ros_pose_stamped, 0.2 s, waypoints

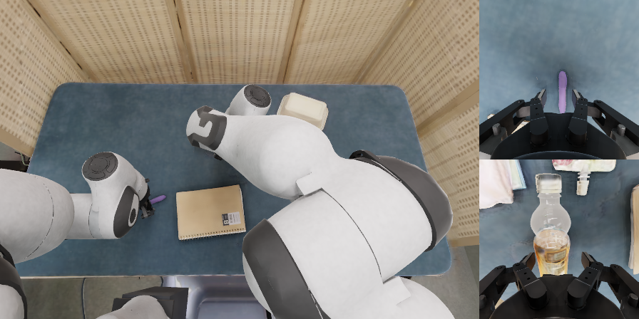R 546 60 52, 6 31 -95, -97 23 2, 82. L 337 280 38, 1 2 -100, 90 44 1, 46. Camera 157 -7 857, 38 0 -92, 4 -100 2
right_pose: {position: {x: 0.5456, y: 0.0604, z: 0.0516}, orientation: {x: -0.610, y: 0.776, z: 0.107, w: 0.122}}
right_gripper: {position: 0.0821}
left_pose: {position: {x: 0.3370, y: 0.2797, z: 0.0377}, orientation: {x: -0.528, y: -0.849, z: -0.008, w: 0.002}}
left_gripper: {position: 0.0461}

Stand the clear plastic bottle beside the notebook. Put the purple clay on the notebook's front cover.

right_pose: {position: {x: 0.5587, y: 0.0684, z: 0.0338}, orientation: {x: -0.610, y: 0.774, z: 0.105, w: 0.135}}
right_gripper: {position: 0.0823}
left_pose: {position: {x: 0.3450, y: 0.2806, z: 0.0239}, orientation: {x: -0.533, y: -0.846, z: -0.002, w: 0.004}}
